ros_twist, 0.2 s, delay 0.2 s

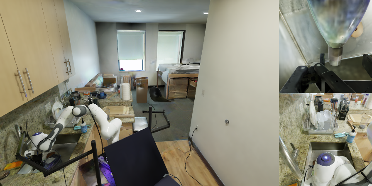R 334 598 100, -13 21 -97, -78 -63 -3, 68. Camera -927 480 1156, 70 -62 -34, -66 -75 0

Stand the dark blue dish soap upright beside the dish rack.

twist: {linear: {x: 0.001, y: 0.002, z: 0.001}, angular: {x: 0.04, y: 0.01, z: -0.02}}
gripper: {position: 0.068}
